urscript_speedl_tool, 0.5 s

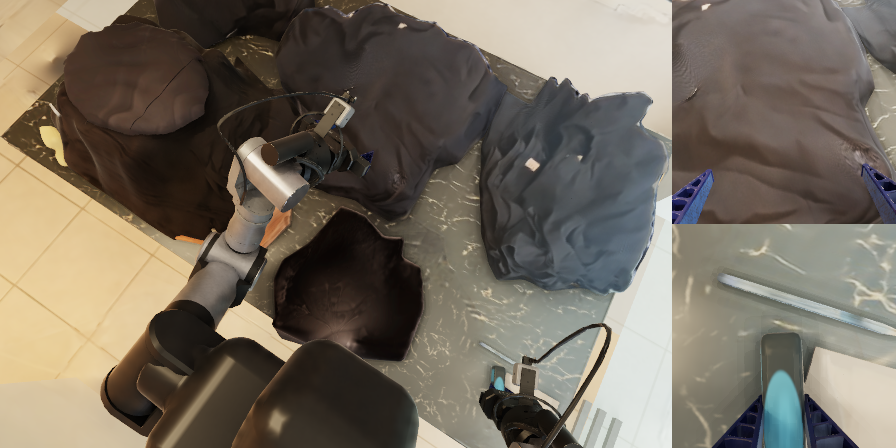R 364 959 -72, 10 90 42, 98 0 -22, 27. L 36 768 448, 54 58 61, 75 -1 -66, 103. Camera 981, 0 95 31, 100 0 0

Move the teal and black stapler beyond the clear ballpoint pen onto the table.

speedl(in_tool([0.164, 0.019, -0.009, -0.07, 0.01, 0.18]), a=5) # right
rq_move(255) # right
speedl(in_tool([0.000, 0.000, 0.000, 0.00, 0.00, 0.00]), a=5) # left
rq_move(0) # left
